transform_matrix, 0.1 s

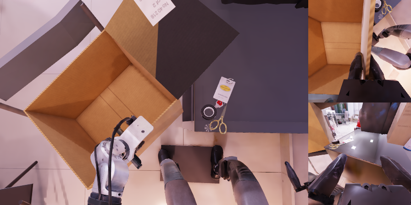R 196 -225 100, 90 36 -25, 38 -93 0, 79. L 245 271 184, 12 -29 -95, -68 -72 14, 4. Camera 299 208 846, 9 4 -100, 3 -100 -3
right matrix: 0.232 0.376 0.897 0.196 0.089 -0.927 0.365 -0.225 0.969 -0.004 -0.248 0.100; gripper: 0.079
left matrix: 0.721 -0.682 0.120 0.245 -0.631 -0.718 -0.294 0.271 0.286 0.136 -0.948 0.184; gripper: 0.004

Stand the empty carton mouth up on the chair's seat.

right matrix: 0.232 0.375 0.897 0.196 0.089 -0.927 0.365 -0.225 0.969 -0.005 -0.248 0.100
left matrix: 0.701 -0.693 0.168 0.251 -0.661 -0.720 -0.209 0.290 0.266 0.036 -0.963 0.173; gripper: 0.000
